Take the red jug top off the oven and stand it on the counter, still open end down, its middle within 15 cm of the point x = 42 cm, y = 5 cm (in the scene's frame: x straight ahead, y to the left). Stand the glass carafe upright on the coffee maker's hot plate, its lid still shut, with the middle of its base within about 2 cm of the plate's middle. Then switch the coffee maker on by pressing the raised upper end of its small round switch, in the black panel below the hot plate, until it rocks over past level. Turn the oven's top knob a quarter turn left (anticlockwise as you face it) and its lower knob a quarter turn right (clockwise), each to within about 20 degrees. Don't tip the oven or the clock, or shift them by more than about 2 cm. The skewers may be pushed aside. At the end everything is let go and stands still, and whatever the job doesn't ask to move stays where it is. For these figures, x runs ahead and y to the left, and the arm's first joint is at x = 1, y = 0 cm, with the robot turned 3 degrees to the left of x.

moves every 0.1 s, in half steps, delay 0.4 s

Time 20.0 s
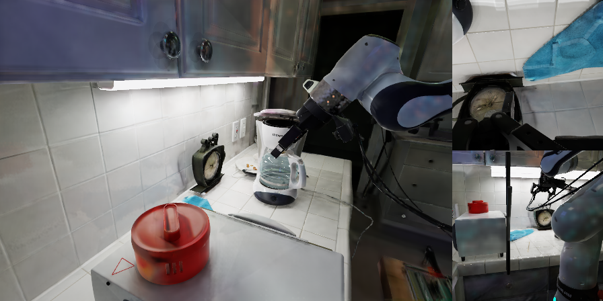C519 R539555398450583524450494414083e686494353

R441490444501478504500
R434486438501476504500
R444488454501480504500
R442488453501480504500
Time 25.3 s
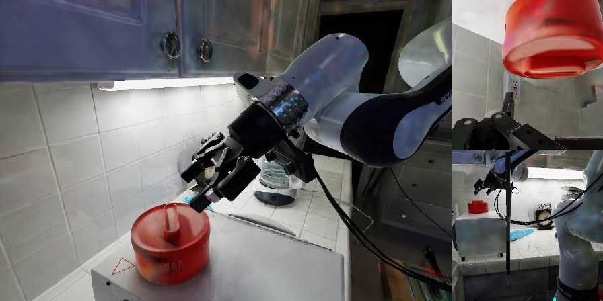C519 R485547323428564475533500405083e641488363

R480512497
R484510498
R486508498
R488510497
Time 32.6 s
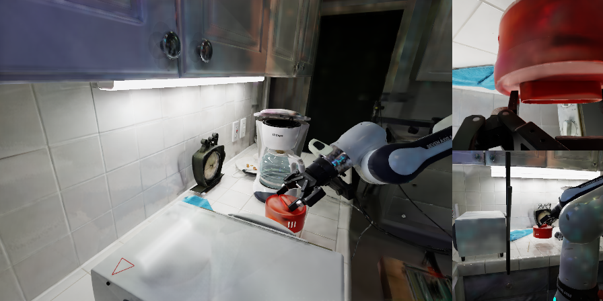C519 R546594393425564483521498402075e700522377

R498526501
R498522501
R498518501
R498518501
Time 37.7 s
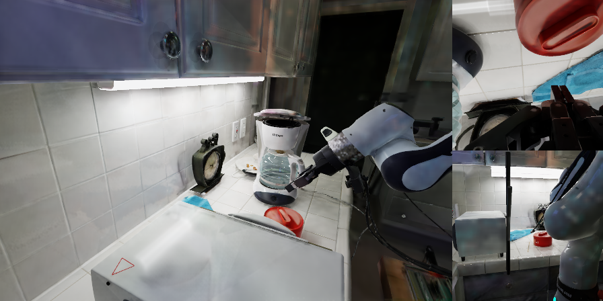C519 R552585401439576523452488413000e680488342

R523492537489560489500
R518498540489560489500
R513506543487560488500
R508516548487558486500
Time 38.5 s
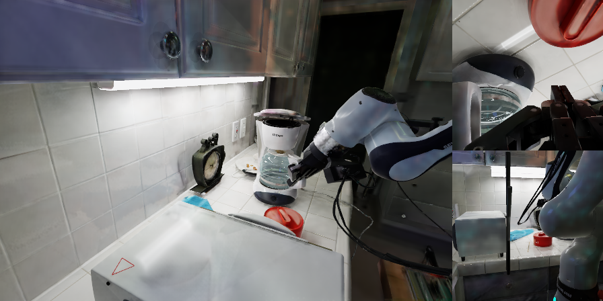C519 R555584408468585541411488455000e666483328

R483550564487558486500
R488538551490544491500
R491534547492538492500
R497528541492536492500
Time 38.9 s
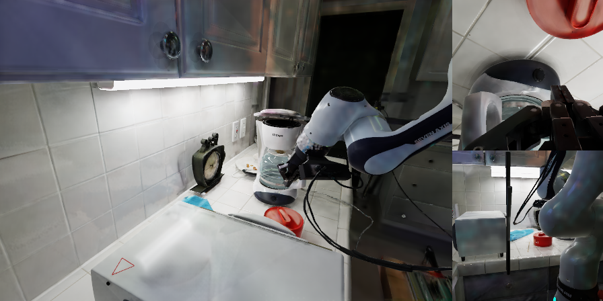C519 R554587414483589543403492478000e656481331

R500524537492534492500
R500518531493530494500
R501516527495522495500
R504514522495516496500
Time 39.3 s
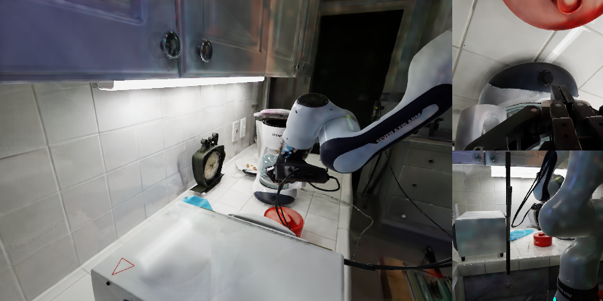C519 R550595421497591541400496502000e640481337

R505512520495512496500
R507510519497512497500
R509508519497510497500
R512506518497510497500
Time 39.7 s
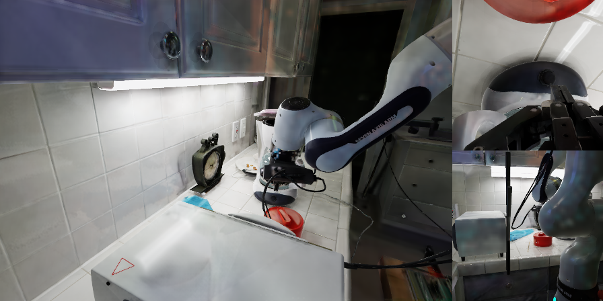C519 R548598425504592539401499512000e633483341

R513502514497508497500
R514500510496508499500
R517498507496508499500
R517496507496508499500
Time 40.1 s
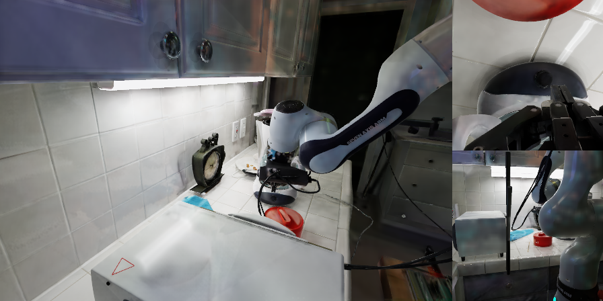C519 R547600427505592539401499514000e630484343

R517496505496508499500
R517496505496508499500
R515496504496506499500
R510496503
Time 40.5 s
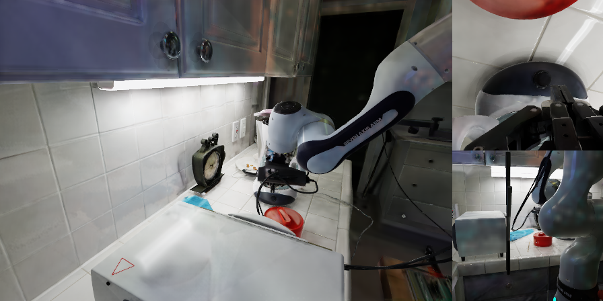C519 R546601428505592538401500515000e629484343

R506496500
R502496499
R501496496
R501496496
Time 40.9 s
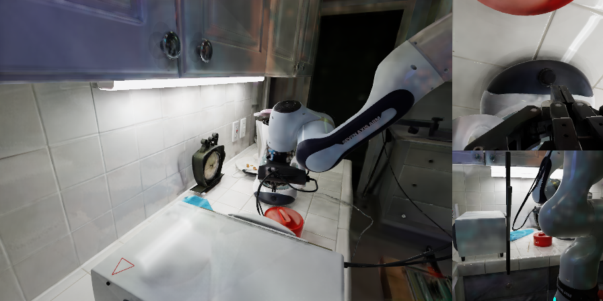C519 R548601429507593537402500518000e629484344

R501496498
hold
hold
hold
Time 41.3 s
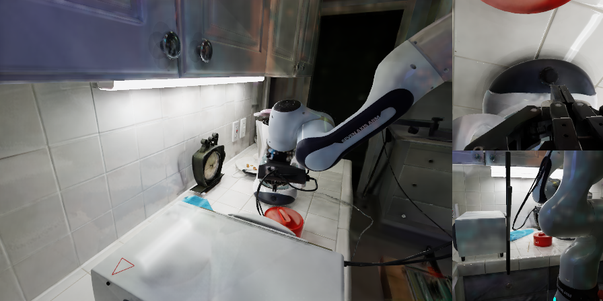C519 R548601429507593536402500519000e629484344

hold
hold
hold
hold
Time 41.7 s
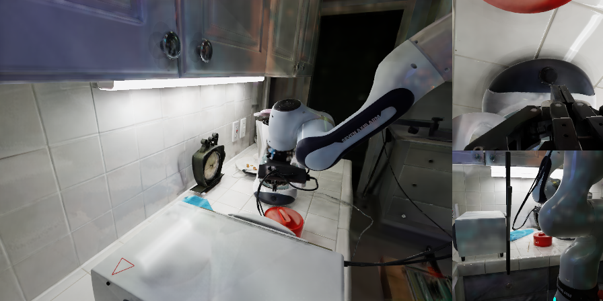C519 R548600429507593536402500518000e629484344

R501514498
R501526496496500501500
R501544496493500502500
R499556498491500502500
R493552502493500502500
R490550508495498505500
R489546511496498505500
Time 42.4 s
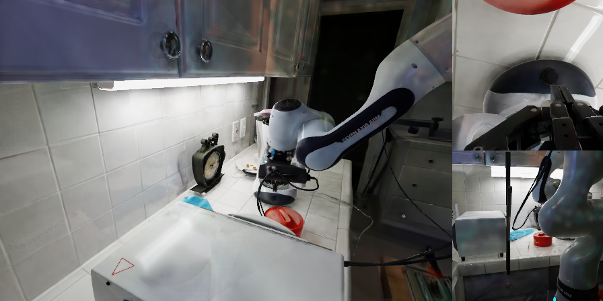C519 R549601428507593535402501518000e629484344

R488536513496498505500
R490528520
R491520525
R491516526503498505500
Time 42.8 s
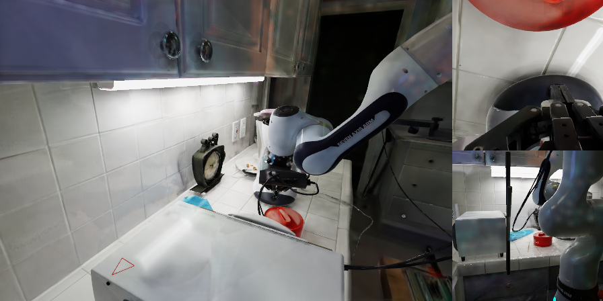C519 R550607427509595531402503519000e627485345

R489512526503498505500
R489512526
R488510528
R488510528
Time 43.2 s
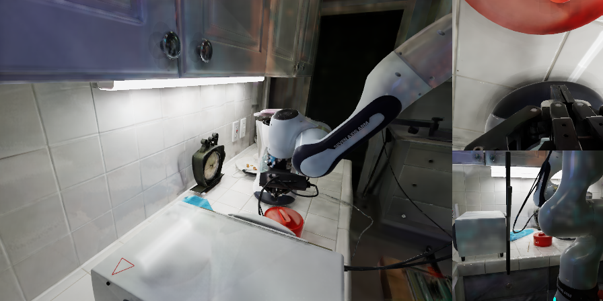C519 R550610427508595529402503519000e625486346

R488510528
R488512528
R489512526
R487512524
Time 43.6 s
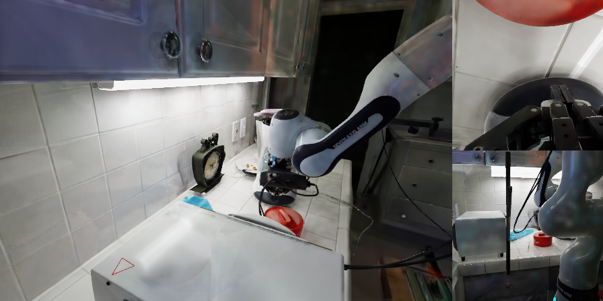C519 R551610429508595529402503519000e625486347

R486512519
R487510517
R487510517
R487510517
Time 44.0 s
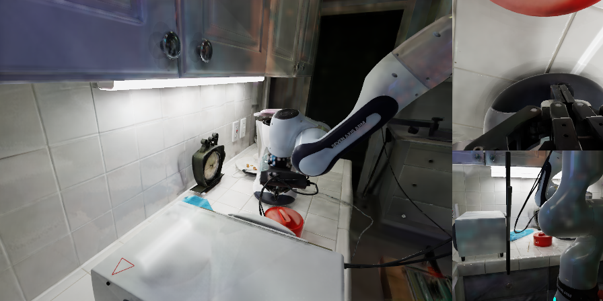C519 R551610430508595529402503519000e625486347

R490510514
R491508510
R495506505
R496504499
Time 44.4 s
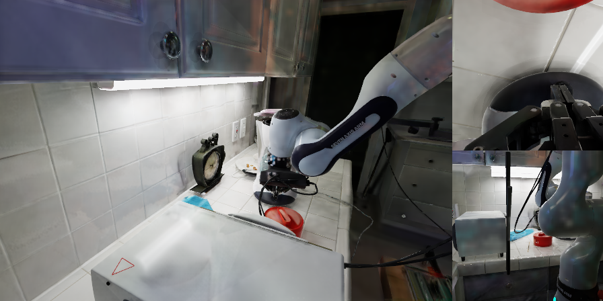C519 R551610431507595530402502518000e624486348

R497504497
R499504498
R499504498
R501504498
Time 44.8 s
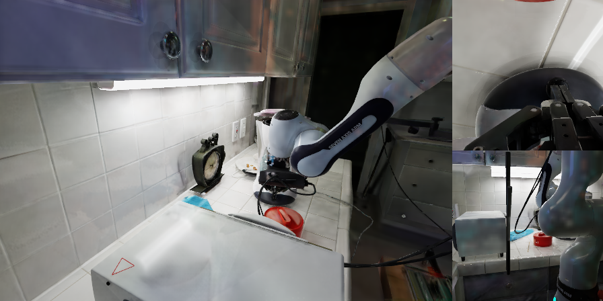C519 R550611433506595530402500518000e623487349

R501504498
R501504498
R501504498
R501504498
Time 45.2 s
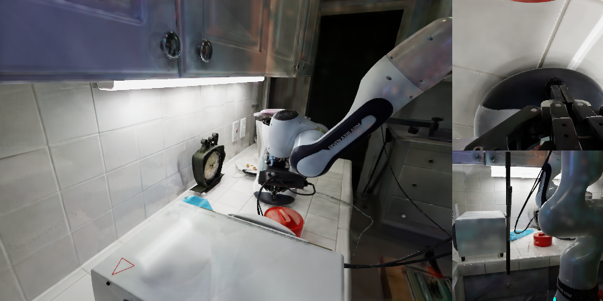C519 R550611433506595531402500518000e623487348

R501504498
R499498489
R497492481
R495478474
R496464468504502499500
R501438475511504499500
R509414482515504498500
R517418490514504495500
R522432494511506497500
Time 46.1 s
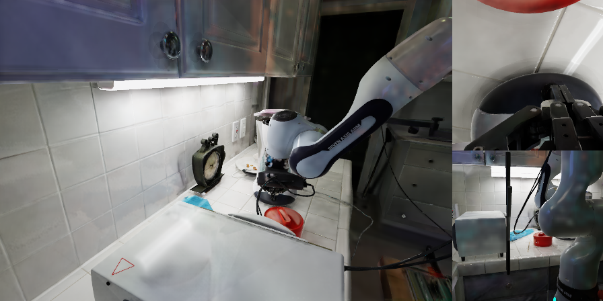C519 R548611431506595530401500516000e623487348

R526452497507506496500
R526466497507506498500
R524472496505504497500
R524472496505504497500
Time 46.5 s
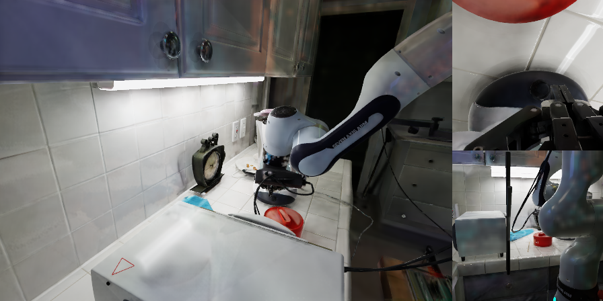C519 R545606429505594534401500516000e625486346

R520474495505504497500
R516480494
R508488494
R502498494
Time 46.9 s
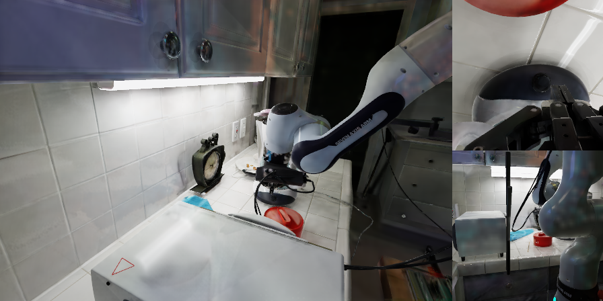C519 R546603430506593535401500517000e626485345

R499502498
R496504501
R496504501
R495504503
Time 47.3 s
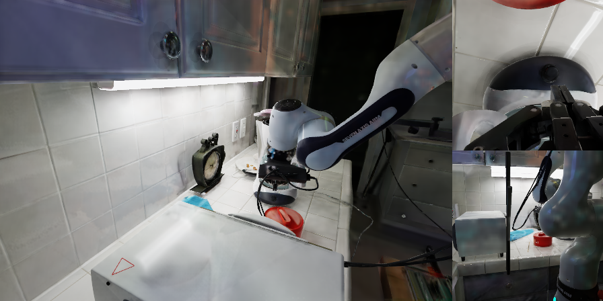C519 R549600429507593537402500519000e629484343

R495504503
R497504503
R497504503
R497504503
R496502505
R496500505
R496498505
R496498505
